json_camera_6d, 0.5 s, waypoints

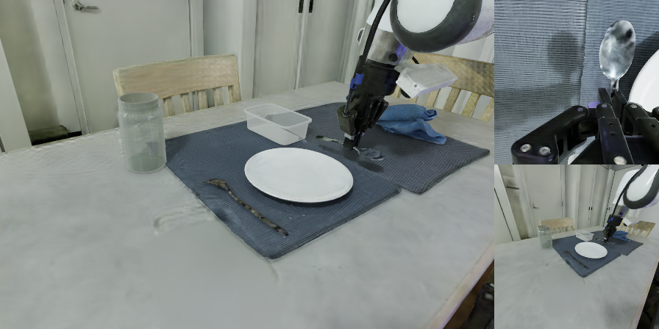R 205 -43 652, -13 81 57, -78 28 -57, 10. Camera 321, 4 -88 -47
{"arm": {"position": [0.205, -0.043, 0.652], "rotation": [0.617, 0.520, -0.591, -0.776, 0.277, -0.566], "gripper": 0.010}}

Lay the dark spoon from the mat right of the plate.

{"arm": {"position": [0.196, -0.024, 0.678], "rotation": [0.632, 0.528, -0.567, -0.760, 0.279, -0.587], "gripper": 0.000}}
